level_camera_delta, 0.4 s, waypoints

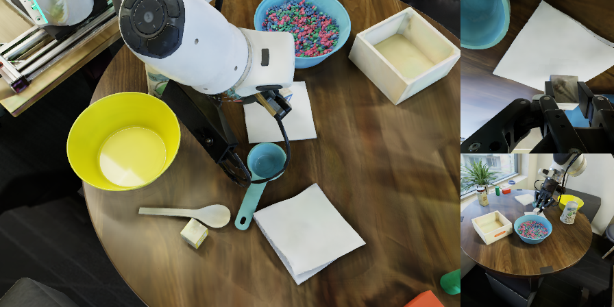R 71 561 392, 42 85 33, -60 -1 80, 30. Camera 615, 0 89 45, 100 0 0

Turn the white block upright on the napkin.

R509501498514461485470
